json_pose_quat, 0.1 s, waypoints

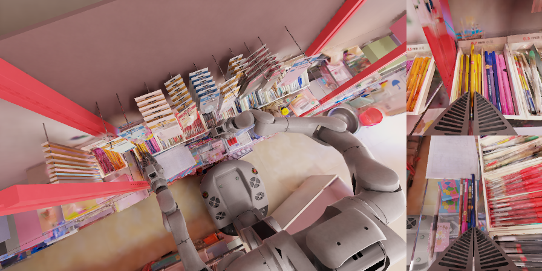R 462 66 274, 17 46 -87, 98 -4 18, 0. L 510 442 298, 90 14 -41, 10 -99 -12, 5. Camera 251 209 1310, 21 -10 -97, -41 -91 0
{"right": {"position": [0.462, 0.066, 0.274], "rotation": [0.103, -0.684, -0.684, -0.231], "gripper": 0.000}, "left": {"position": [0.510, 0.442, 0.298], "rotation": [0.078, -0.841, -0.010, -0.536], "gripper": 0.005}}

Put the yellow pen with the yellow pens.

{"right": {"position": [0.463, 0.065, 0.269], "rotation": [0.102, -0.686, -0.681, -0.236], "gripper": 0.013}, "left": {"rotation": [0.080, -0.841, -0.007, -0.536], "gripper": 0.018}}
